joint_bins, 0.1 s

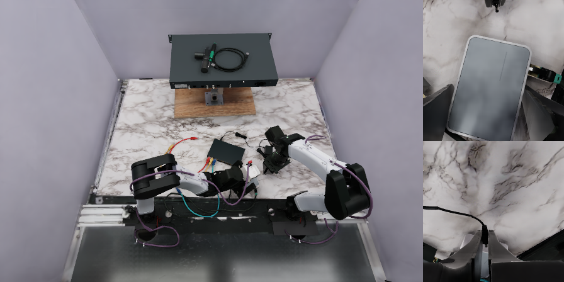R joints 19 75 42 -54 4 77, 173 -217 43, 5 -5 -100, -85 -53 -2, 7. L joints -76 104 43 29 -9 -5, 135 -114 26, 36 -77 -54, -91 -41 -2, 79. Camera -171 38 933, 49 -1 -87, -1 -100 0

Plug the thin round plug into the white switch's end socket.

128 127 126 128 128 140 0 128 128 128 127 128 128 164
